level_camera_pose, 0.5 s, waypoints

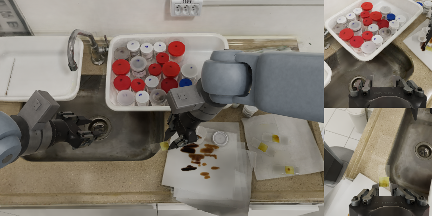R 17 736 249, -35 93 -14, -35 1 94, 24. L -170 698 280, 38 84 40, 70 2 -71, 42. Camera 836, 0 90 43, 100 0 0
R504684312465593486465501594024 L457674320538584540570502429042

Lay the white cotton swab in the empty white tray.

R504684312465593486465501594014 L492676308544588517536501407042
